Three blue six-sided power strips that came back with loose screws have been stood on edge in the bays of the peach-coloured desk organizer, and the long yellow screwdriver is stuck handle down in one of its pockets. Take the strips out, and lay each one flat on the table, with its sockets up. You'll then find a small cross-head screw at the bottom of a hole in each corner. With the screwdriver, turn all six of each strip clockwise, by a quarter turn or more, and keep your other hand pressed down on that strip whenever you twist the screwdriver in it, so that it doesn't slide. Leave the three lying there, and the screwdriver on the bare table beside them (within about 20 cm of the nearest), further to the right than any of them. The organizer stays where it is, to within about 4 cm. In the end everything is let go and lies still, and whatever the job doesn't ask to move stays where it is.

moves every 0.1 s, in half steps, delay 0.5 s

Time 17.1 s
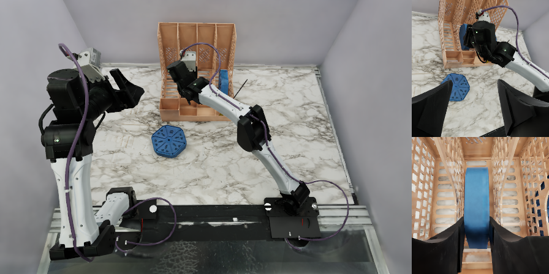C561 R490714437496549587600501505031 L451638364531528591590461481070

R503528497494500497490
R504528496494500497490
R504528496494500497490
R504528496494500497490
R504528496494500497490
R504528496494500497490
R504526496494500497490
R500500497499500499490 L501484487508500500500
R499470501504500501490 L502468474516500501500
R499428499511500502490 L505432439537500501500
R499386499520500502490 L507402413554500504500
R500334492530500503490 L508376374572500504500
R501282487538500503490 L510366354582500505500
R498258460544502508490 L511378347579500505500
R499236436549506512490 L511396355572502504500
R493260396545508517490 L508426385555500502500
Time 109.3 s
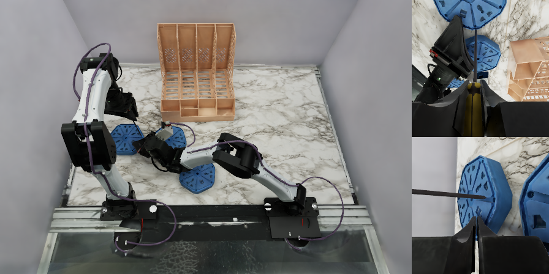C561 R436737371436529571550586509000 L437699380502600496516503599017

R504512498
R504512498
R504512498
R504512498
R504512498
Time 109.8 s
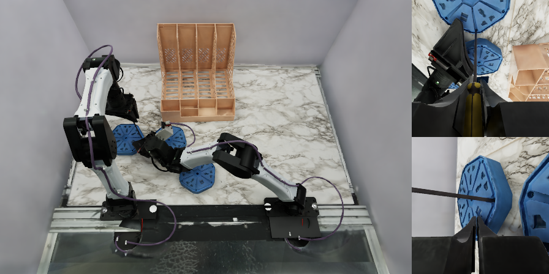C561 R436737371436530571550586509000 L437702380502600492516507598017

R504512498
R504512498
R504512498
R504512498
R504512498
R504512498 L506504497497502500490
R504512498 L510508495496504499490
R504512498 L499510499496500499490
R504512498 L487510499496496499490
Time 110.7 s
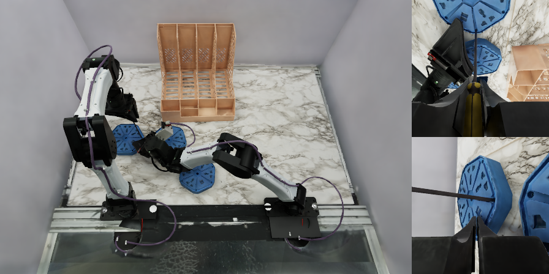C561 R436737371436530571550586509000 L436702381502600492514507599017

R504512498 L493510499500546497490
R504512498 L500512497503600494490
R504512498 L504510496507648495490
R504512498 L501510493510674495490
R504512498 L495508487513688495490
R504512498 L490508485514694494490
R504512498 L484510491512696492490
R504512498 L480510498510698493490
R504512498 L483510503508700494490
